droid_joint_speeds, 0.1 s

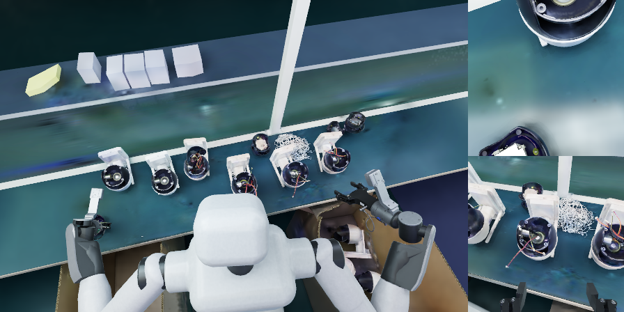R joints -53 29 79 -126 33 43 68, 259 -428 290, 76 32 -57, 37 -93 -2, 70. L joints 33 43 -37 -103 -3 59 -42, 293 574 61, 38 17 -91, -6 -98 -21, 23. Camera -131 18 1223, 53 -4 -85, -9 -100 -1

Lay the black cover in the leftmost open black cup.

[0.00, 0.00, 0.00, 0.00, 0.00, 0.00, 0.00, 0.00, -0.09, -0.04, 0.13, 0.14, 0.02, -0.10, 0.08, 0.69]
